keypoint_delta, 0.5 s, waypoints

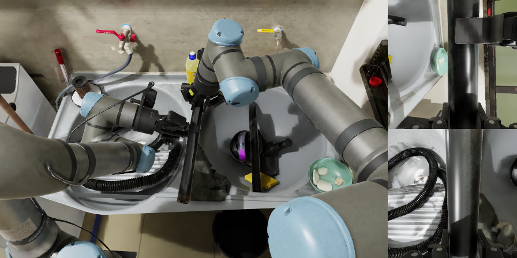R -20 737 578, -23 97 10, 96 24 -12, 31. L -37 746 490, 95 29 -12, 28 -95 -10, 31. Camera 996, -4 83 56, 100 5 0

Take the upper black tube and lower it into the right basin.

R506484501529507495471493503 L485481502508473497492528503
